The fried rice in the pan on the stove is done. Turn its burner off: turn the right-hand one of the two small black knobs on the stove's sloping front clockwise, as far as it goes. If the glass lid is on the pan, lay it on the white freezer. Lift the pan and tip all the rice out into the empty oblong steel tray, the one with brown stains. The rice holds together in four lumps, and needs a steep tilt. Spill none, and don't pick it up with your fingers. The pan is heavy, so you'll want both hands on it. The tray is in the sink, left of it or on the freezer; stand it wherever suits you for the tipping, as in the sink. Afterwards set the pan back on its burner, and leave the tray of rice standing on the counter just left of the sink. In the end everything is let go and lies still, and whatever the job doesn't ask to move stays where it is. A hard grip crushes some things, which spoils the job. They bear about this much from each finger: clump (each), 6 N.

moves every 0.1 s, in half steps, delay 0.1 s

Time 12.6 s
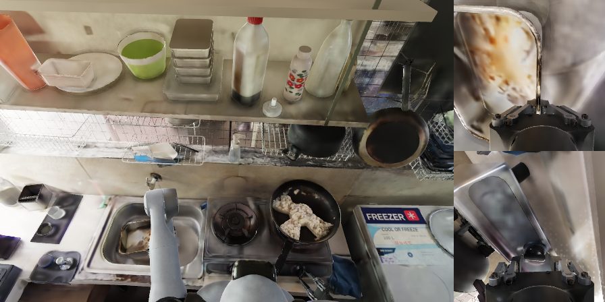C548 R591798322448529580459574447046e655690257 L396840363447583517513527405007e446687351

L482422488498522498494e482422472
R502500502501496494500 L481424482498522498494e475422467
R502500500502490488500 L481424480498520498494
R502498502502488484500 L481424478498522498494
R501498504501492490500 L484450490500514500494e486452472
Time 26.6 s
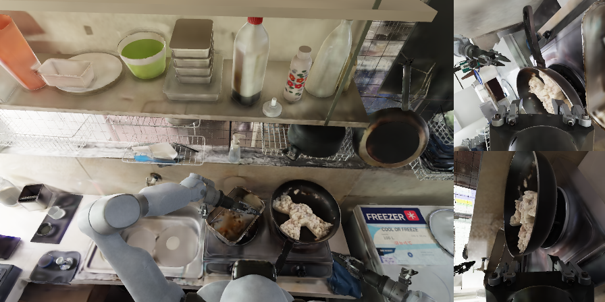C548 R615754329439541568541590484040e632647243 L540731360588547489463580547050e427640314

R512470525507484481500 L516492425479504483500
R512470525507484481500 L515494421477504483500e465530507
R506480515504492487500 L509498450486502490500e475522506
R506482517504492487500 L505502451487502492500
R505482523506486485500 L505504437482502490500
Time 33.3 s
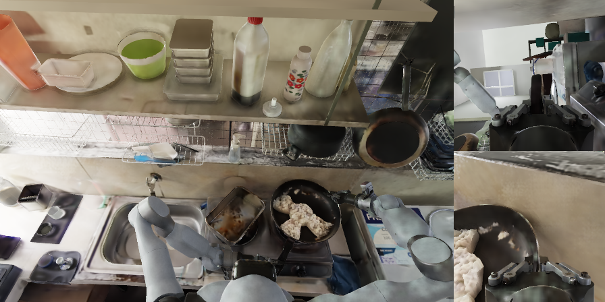C548 R629760406453563562583509554009e642664287 L567762321599493489507599507020e430703348

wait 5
R501482494 L499480492
R500464488 L496462486
R494440487 L492438483
R489420491 L490424485
R487424496505502503492 L483426494502502500490
R486434500507504505492 L474434502504506501490
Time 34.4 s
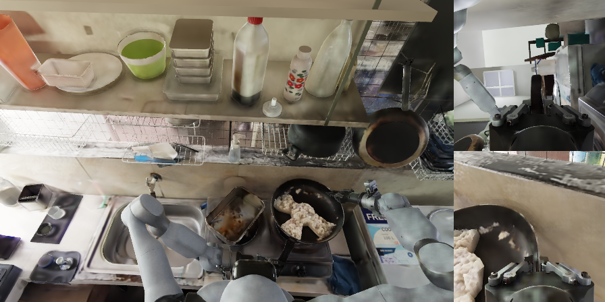C548 R629751402454564561584510553009e641659281 L565752318599495489506600506020e426696346

R488456502507504505492 L477456505504506501490
R492470503505502503492 L486472504e473476480
R494482503505502503492 L492482501502502502490e480488485
R496482503 L492482501
R497480505505502503492 L492482503504502499490
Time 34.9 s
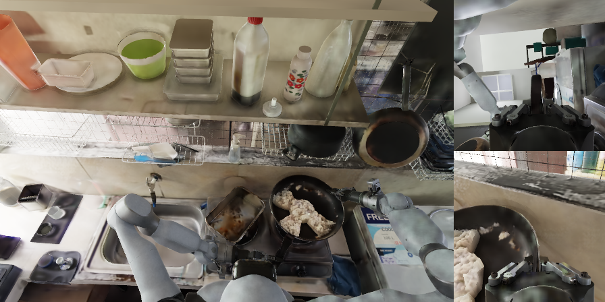C548 R627745401453561564585511551009e641657277 L561745319599498486503600508020e419687341

R497480505 L490482503502504500490
R499482504 L494486503
R499484506 L498490500
R499486506 L500494500
R499486506 L500494500
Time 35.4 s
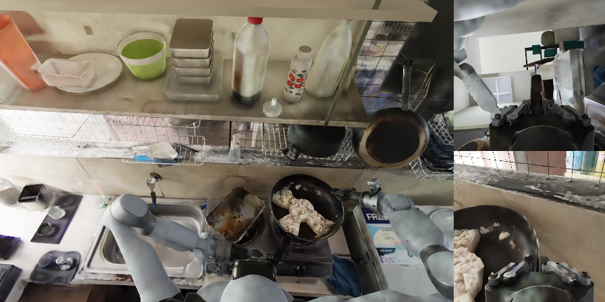C548 R626744401453560564585512551010e641657276 L559744319599499485502600508020e417685339

R499486506 L500492500
R499486506 L500492500
R499488506 L502494500
R501492504 L502496500
R501494504 L502496498
R501496504
R500496502
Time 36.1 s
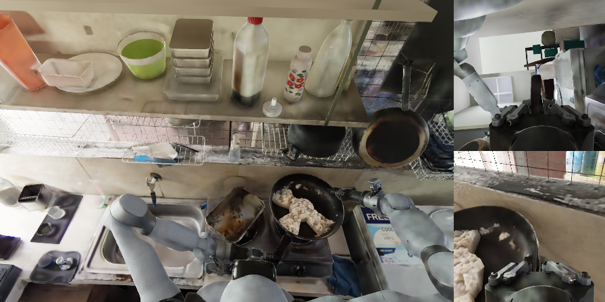C548 R626743401453560565585512551010e641657275 L559743320599499485503600509020e417684339

hold
hold
hold
R496494499503504504492 L484490504503504504490
R491486495505508507492 L471480510505506507490
R486482490508514511492 L452476521510510513490
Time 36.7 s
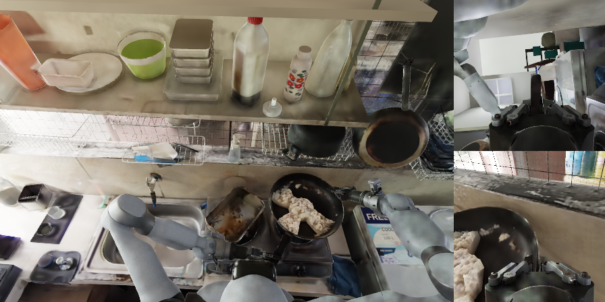C548 R625742401453558566586513550010e641657274 L558741320599500483502600509020e416682337

R484484486510516513492 L441476524512514514490
R489490491507510509492 L459488522510508511490
R487492492507510509492 L457494526509508509490
R482492490512514510492 L442496532512512510490
R482490490511514509492 L442496534514510510490e463488455
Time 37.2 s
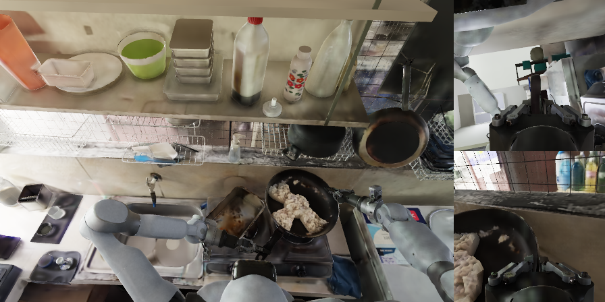C548 R621738399455548575589517542009e643658265 L546737324596510473495598518020e408671325

R481494491511514509492 L444498536512510510490e468494462
R481498491511516509492 L439502541514512510490
R482500490511516509492 L441502543512510510490
R478502489511514509492 L440500545512510510490
R474504489512516510492 L436500547512512512490
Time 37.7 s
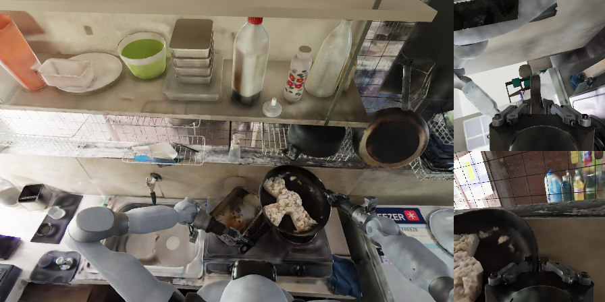C548 R615736397461536585592521533009e644660257 L532736331590521462490595529020e403668318

R477506491509514509492 L440500547512510510490e517462494
R473506492509514509492 L440498547514508510490e525452492
R467508493512514510492 L434498550514508514490
R469510492512514510492 L438498547512506512490
R463508495514510510492 L438498545516504512490
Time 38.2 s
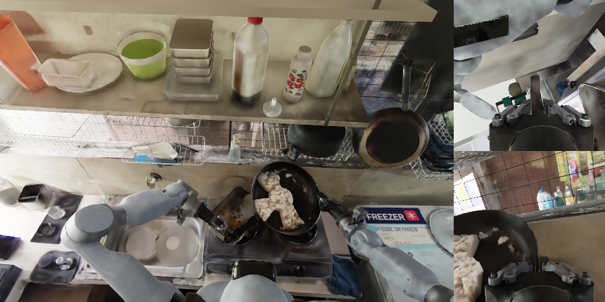C548 R607736395469523592593526524009e646665255 L517734339583533455486590541021e405661315

R453508498516510512492 L431496544518504514490e520456481
R460508500512508510492 L441494539516502510490e532446483
R450502501514504510492 L438498531518500512490
R434494503519500509492e535618505 L426502522522498511490
R454496502513500508492e526598496 L448498519517496506490
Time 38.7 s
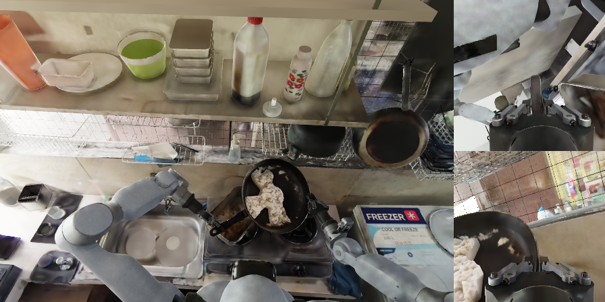C548 R596736395474508596592531523009e652679257 L502734344576547456480582554021e408653310

R454492500513500506492 L451496513515494504490e500470458
R439484498517500504492 L440498504519494505490e500462445
R449492495511498507492 L450498503513496506490
R449486493511498507492 L450496501515496504490
R434480493517498504493 L437496501519494503490
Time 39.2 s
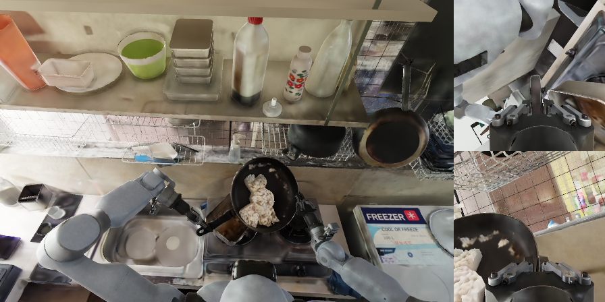C548 R584734395474495596591532527009e656706257 L490733344574556463476574563021e405648298

R453484495513498504493 L454496502512494502490e496484456
R457482496513498504493 L458496504512494502490e507478461
R443478494516496502493 L445500500517496504490
R432476493519496505493 L437500497521494503490
R437476495519496505492 L441500498521494503490
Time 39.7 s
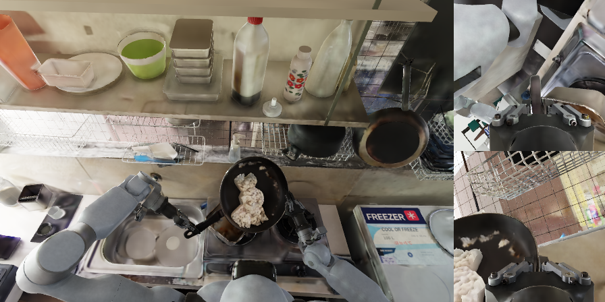C548 R571730394472481594589531532009e652732257 L478733342573562472473564572021e402646286

R445476498519496503492 L450500503521494503490e489498439
R451478499521498503493 L456504506523494503490e492500443
R460476504523498503493 L465510511525494503490
R467476509523496503493 L472512514524492501490
R473470512526494498493 L482520519526492498490
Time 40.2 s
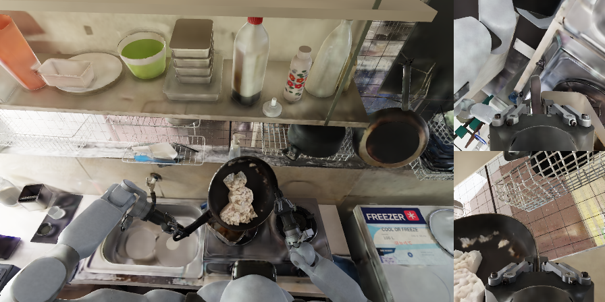C548 R559725395471464589588527540009e643751263 L468734341572568486470549582021e398648271

R476466514528492496493 L487528520528490496490
R476462516529492492493 L493538523529490492490
R476458517531494492493 L496542527531490492490
R480458515531494492492e463542536 L497544535531490490490
R482458513531494492492e458544534 L499544538533492489490
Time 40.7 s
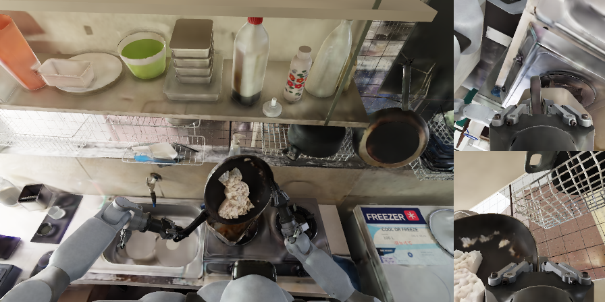C548 R554717400464445575586512550009e637760271 L466743346575565506467529590021e393655262

R485460510533496491492 L498544547533492489490
R485460508533498493492 L497540551533492491490e481532511
R485466510522500487492 L496540559531494492490e479536521
R483470510513500480492e482514517 L495542563531494494490
R482470504509502479493e485512508 L492536572533496493490
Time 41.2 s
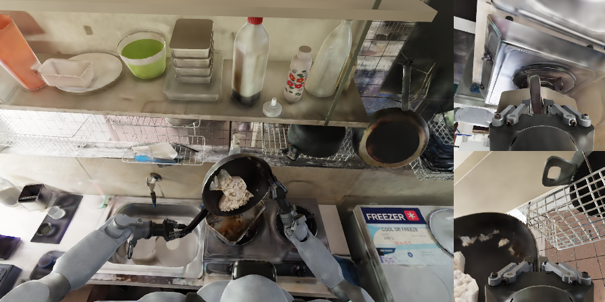C548 R551708403456433560585492552009e629766280 L467755356579555526466505594021e387665263

R488470502510504482493 L491528576533496493490
R491476495508506487493 L485516579534496497490
R493478491507506489493 L480504575533496503490
R495488493503504495493e489514493 L483496553521494503490e496516513
R497488490504504497494e481520493 L486488546520496501490e497506508
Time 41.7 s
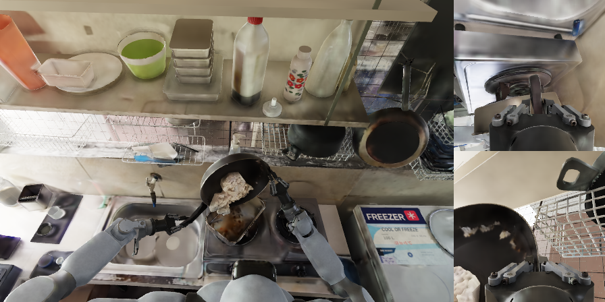C548 R550704404450436558585477547008e629767281 L466761371580546538467481592022e382679268

R497490490506504499494 L484488547523496505490
R497488490 L484486545521496503490
R499488490508500503494 L487482538516496502490
R498490488513500504494e468528500 L487482536516496502490
R497490490513500504494e460532502 L487482534514496502490
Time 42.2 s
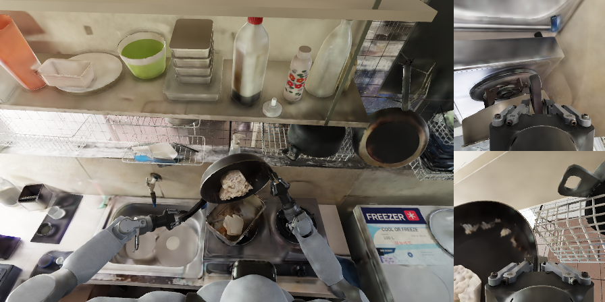C548 R550703403451433556586474544007e625770281 L464760378578544545468466589023e381681270

R499492492509500505494 L488484530512496500490
R499492492505500503494 L491486523510496499490
R497492492505500503494 L491486521510496499490
R497492490506500503494e464526499 L491484523510496501490
R497494492509500505494e456532500 L489484526510496501490e495516495
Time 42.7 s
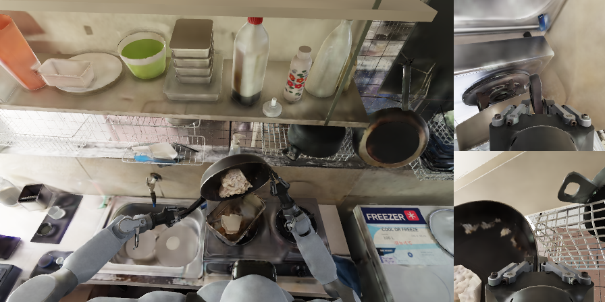C548 R551702402453428552587473542007e620774281 L463758381577542548469459586023e381682270

R499494492509500505494 L491484525510496501490e495518495
R497494492 L493486519506496499490
R495492493e480512499 L494488513
R493492493e482512499 L496490513
R495494493 L495492511
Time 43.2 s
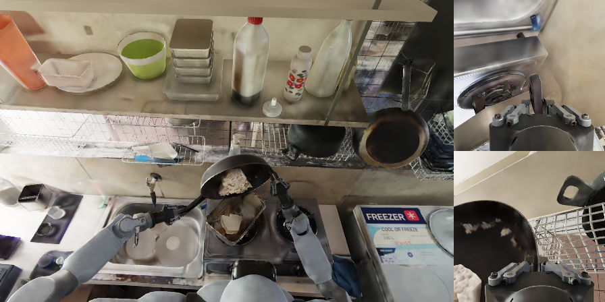C548 R551702402455425549587473540007e614778282 L463757383576542549470456584023e380684269

R495494493 L495492511
R493494493 L495490511
R495494495 L495492509
R495498497 L497494506
R496500499 L499496504
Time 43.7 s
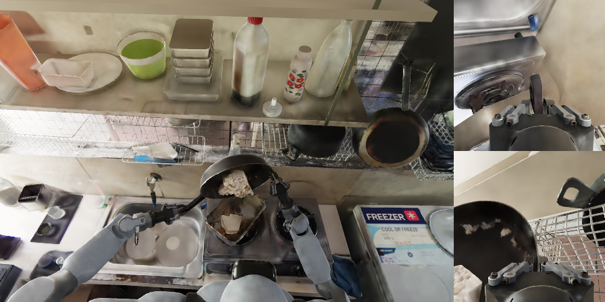C548 R551701402455425549588474540007e613779281 L462757384576541550469455584023e380684269

L498498502
hold
hold
hold
hold
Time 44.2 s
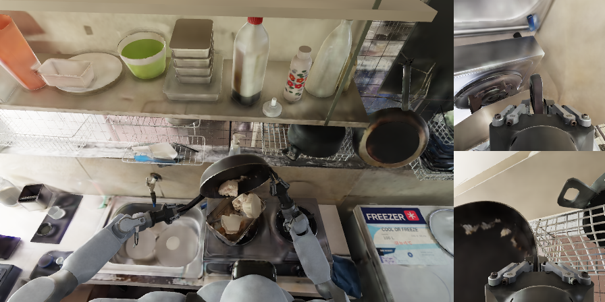C548 R551701401455425548588474540007e613779281 L462756384576541551468455583023e380684269

hold
hold
hold
hold
hold
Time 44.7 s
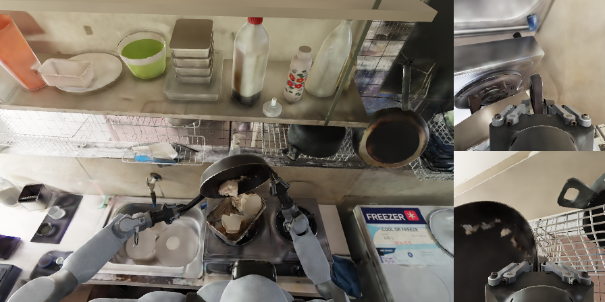C548 R551701401455425548588474540007e612779281 L462756384576541551468455583023e380684269

R502492488504500499494 L506496497504502497490
R505484475506502497494 L509492495508502497490
R504482469508502497494 L509496495510504497490
R502488471508502497494e478516485 L509500495508504497490
R501492476508502497494e466522487 L508504497508504497490
R501492476508502499494 L508504499508504499490
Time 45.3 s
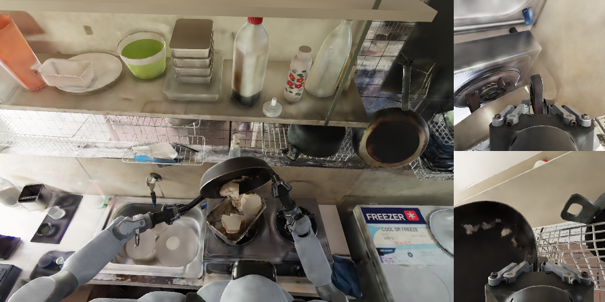C548 R551697396454423544587469538007e611780279 L463755384578535552468450581023e380685269

R502496486 L506504499
R500498488504502499494 L506504497504502499490
R498496486506502497494e471516492 L506506497506502497490
R498496486506502497494e463520493 L506506497e495522497
R501500494 L505506495e495520495
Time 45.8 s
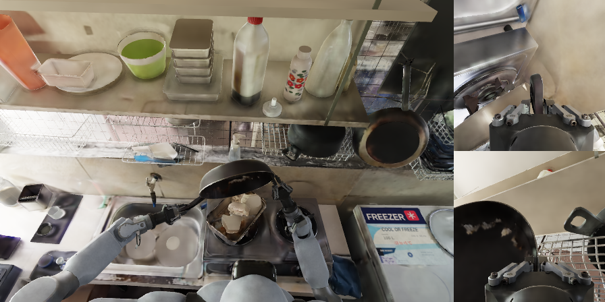C548 R551696392453422541587466535007e607783277 L463755385579531553468447578023e379687270

R501500494 L506502497502502500490
R501498490504502499494 L506504497504502499490
R498498488e471514494 L506506497506504499490
R499500490504500499494e465514495 L504504497
R501502496 L504506497
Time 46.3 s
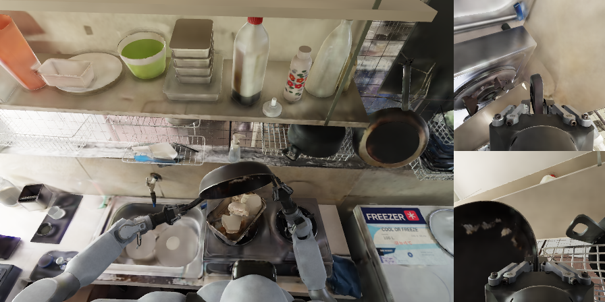C548 R551695389453421539587464533007e602785276 L464756385580529553468444577023e379690269

L505504495
L505504495
L503504495
L503504495
L504502497
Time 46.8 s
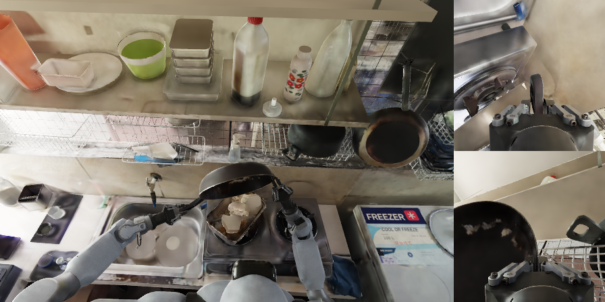C548 R551695389453421538587463532007e600786276 L464756385580528553469444577023e379690269

L504502497
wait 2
R496490503494500499494 L500492488494500499490
R495480505488500498494 L501482476488500498490
R489460493484500498494 L498464458484500498490
R488450486479500497494 L496452444480500499490
R486468486479498497494 L497468436475500497490
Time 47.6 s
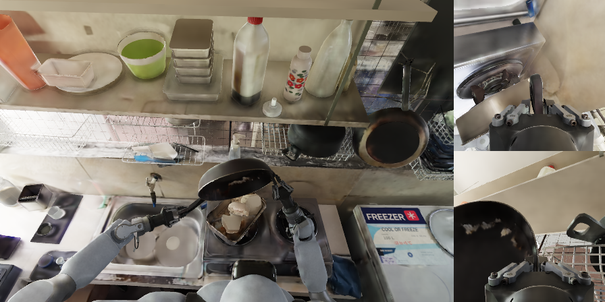C548 R550690390452426547587466536007e602785275 L464752378580532550468453582023e381682266

R486492490479496497494 L500492431471498496490
R489508506482494503494 L503506437467498495490e516464469
R491506511489492506494 L508504444467498495490e513480474
R496510517489490508494 L507496451467498497490
R499514518489490510494 L505490449467498499490
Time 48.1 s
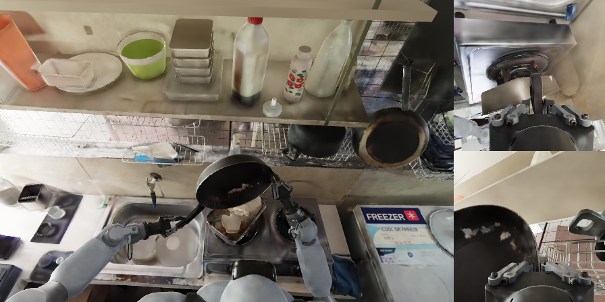C548 R548690391450433555585474545008e605785273 L464750363581542541466478591022e386668258

R502520514490492514494 L503480447468498502490
R503524510490494518494 L498472446468498504490
R506528503489496520493 L496464446469500506490
R508530501489496520493 L497460448469500508490
R509530495482498515493 L497456452469500508490e553434487
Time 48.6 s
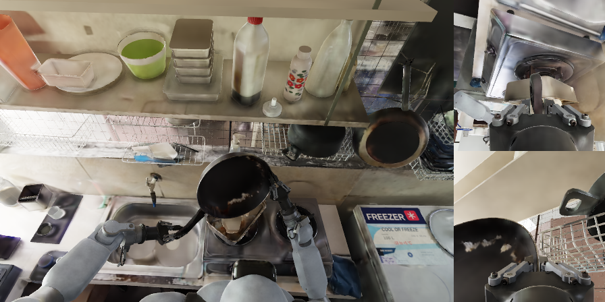C548 R549696393456432559585490552008e601786270 L464744349580554527464505593022e394656252

R509528493473500512493 L500454454467502507490e552438495
R510528484471502508493e516494443 L496454460467504509490
R511528478471504508493e518492441 L495452466469504508490
R513532474471506508493 L494452475469506510490
R514532474471506508493 L493450481469506510490
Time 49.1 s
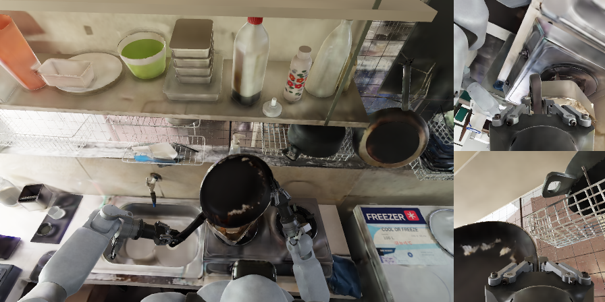C548 R552705392464445576586512549008e602786257 L464732337576564508466530589022e405643252

R518536471471506508493 L498458488471506508490
R522540471471506506493 L503468492469506506490
R533546475470506500493 L518488497468506502490
R542546480471506496493 L531500502469504498490
R528526486483504496493e528480470 L523504503480502499490
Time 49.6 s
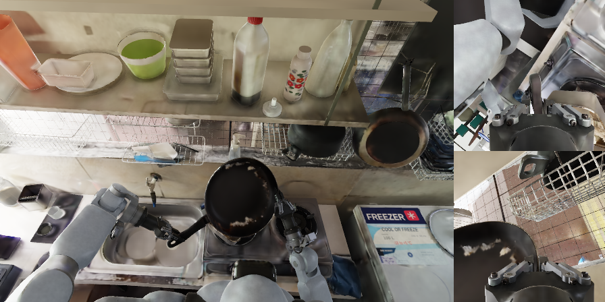C548 R559718387471468590588529538008e603784243 L467726333573567484470552580022e410636264

R533522493488502498493e531478477 L530506510484500498490
R548528497483502496493 L544510514481500497490e484516557
R552532499483502494493 L550514513481502497490e478522562
R557526500485502494493 L555512517483502494490
R561528504483502494493 L559510518481502495490
